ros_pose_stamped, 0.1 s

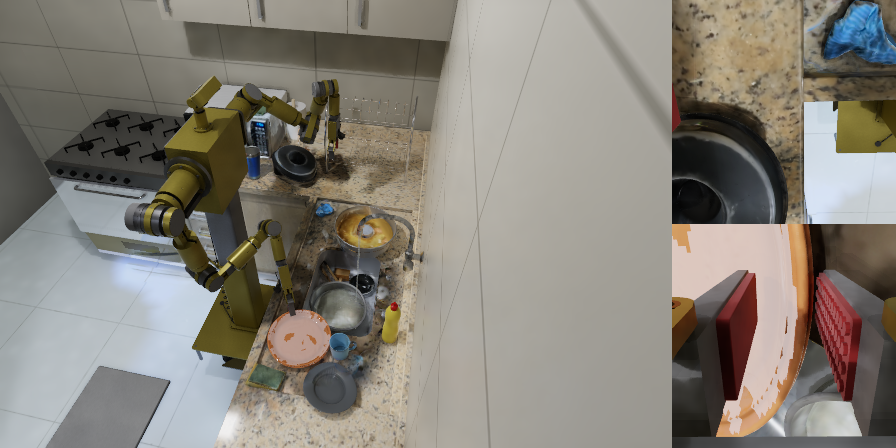R 387 -317 195, 29 -49 -82, -41 71 -57, 25. L 405 430 458, -1 1 -100, -1 -100 -1, 83. Camera 763 -1246 1634, -15 71 -69, 98 20 0
right_pose: {position: {x: 0.3868, y: -0.3173, z: 0.1945}, orientation: {x: -0.247, y: 0.921, z: -0.290, w: 0.081}}
right_gripper: {position: 0.0248}
left_pose: {position: {x: 0.4050, y: 0.4302, z: 0.4583}, orientation: {x: -1.000, y: 0.004, z: 0.006, w: 0.003}}
left_gripper: {position: 0.0830}

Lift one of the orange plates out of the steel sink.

right_gripper: {position: 0.0178}
left_pose: {position: {x: 0.4051, y: 0.4302, z: 0.4584}, orientation: {x: -1.000, y: 0.004, z: 0.006, w: 0.003}}
